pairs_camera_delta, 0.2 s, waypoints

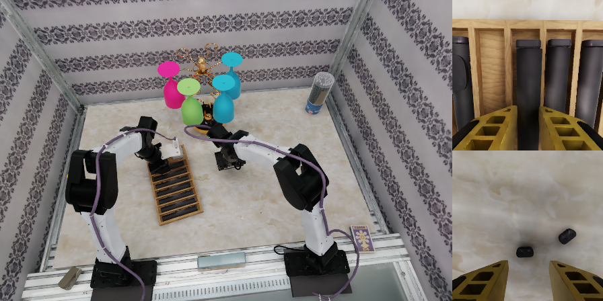R 10 50 1019, -6 26 96, 97 -22 12, 37. L -230 61 1024, 29 43 86, 32 80 -51, 19. Camera 933, 0 -53 -85

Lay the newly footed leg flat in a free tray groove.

R: grip=+1 | L: position x=+1 y=-6 z=+0 rotation rx=+0.3 ry=+0.3 rz=-0.1 grip=-19
